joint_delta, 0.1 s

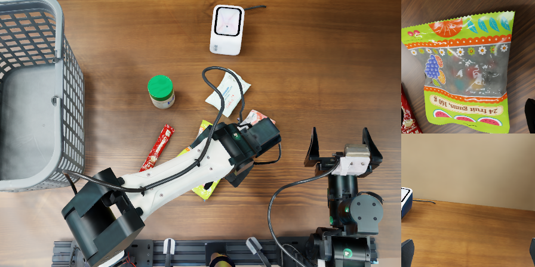R joints -4 0 0 0 0 -9, 244 -272 200, 100 -8 1, -8 -98 17, 101. L joints -57 104 76 -60 -17 -14, 227 -11 99, 27 10 -96, -67 -70 -26, 97. Camera 30 29 904, 30 0 -95, -2 -100 -1

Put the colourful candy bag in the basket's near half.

L493471480516481484501
